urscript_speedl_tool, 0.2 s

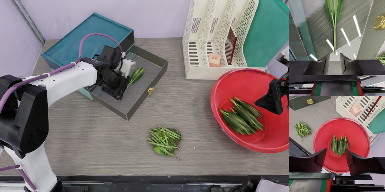R 368 492 284, -47 68 56, 78 1 63, 71. L -125 660 392, 22 92 32, 84 -1 -55, 34. Camera 707, -1 86 50, 100 2 0

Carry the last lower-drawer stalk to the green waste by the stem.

speedl(in_tool([0.000, 0.000, 0.000, 0.00, 0.00, 0.00]), a=5) # right
rq_move(43) # right
speedl(in_tool([-0.003, 0.002, 0.028, 0.00, 0.00, 0.00]), a=5) # left
rq_move(155) # left
